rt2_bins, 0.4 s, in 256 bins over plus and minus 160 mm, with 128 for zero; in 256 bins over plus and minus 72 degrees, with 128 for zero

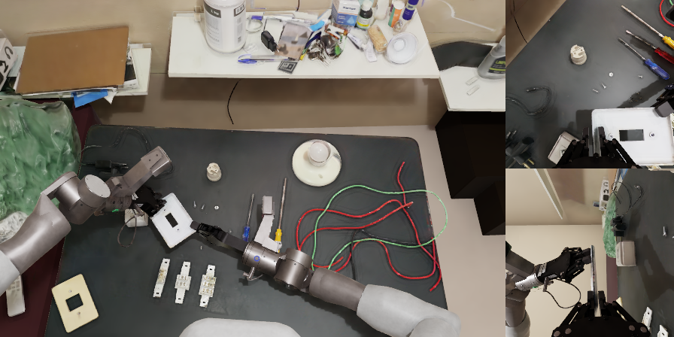R 390 112 123, 43 90 -1, 0 0 -100, 7. L 458 198 133, 29 -41 -86, -82 -57 0, 14. Camera 48 -16 1198, 42 -1 -91, -2 -100 0

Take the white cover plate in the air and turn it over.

0 128 128 128 128 128 128 255 131 135 160 128 128 128 205
